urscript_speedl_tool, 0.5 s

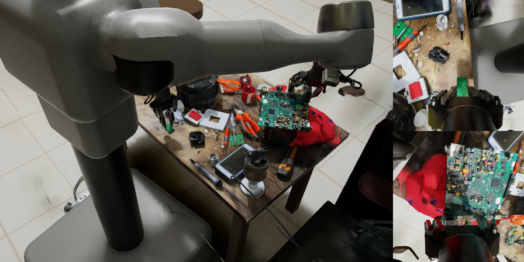R 348 817 926, -14 93 33, -98 -18 9, 74. L -92 896 855, 8 99 -11, -79 0 -61, 22. Camera 947, 0 73 68, 100 0 0

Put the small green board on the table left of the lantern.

speedl(in_tool([0.000, 0.000, 0.000, 0.00, 0.00, 0.00]), a=5) # right
rq_move(159) # right
speedl(in_tool([-0.144, -0.041, -0.025, 0.02, 0.01, -0.18]), a=5) # left
rq_move(255) # left
